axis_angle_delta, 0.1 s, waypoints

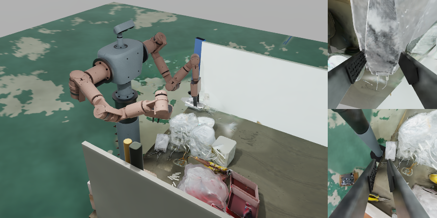R 430 -229 311, -38 38 -85, 86 49 -16, 20. L 409 319 120, 13 -7 -99, -26 96 -10, 60. Camera 1207 -1304 1294, -46 69 -56, 83 56 0

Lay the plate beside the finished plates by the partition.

right position: 0.0 0.0 -0.1; rotation: -0.40 0.28 -0.87 0.3
left position: -0.1 -0.1 -0.5; rotation: 0.43 -0.90 0.08 0.3; gripper: 2.0
